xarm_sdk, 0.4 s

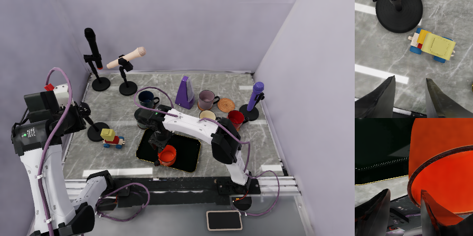R 164 73 99, 0 0 -100, -56 -83 0, 30. L 191 359 300, 67 17 -72, 25 -97 1, 30. Camera -124 7 858, 51 -3 -86, -2 -100 2
right.set_servo_cartesian([164.4, 73.2, 99.5, 179.9, 0.1, -34.1])
right.set_gripper_position(290)
left.set_servo_cartesian([190.6, 359.1, 300.1, 179.6, -43.9, 14.9])
left.set_gripper_position(282)

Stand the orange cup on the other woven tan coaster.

right.set_servo_cartesian([163.3, 69.3, 78.3, 179.5, 0.3, -34.0])
left.set_gripper_position(287)
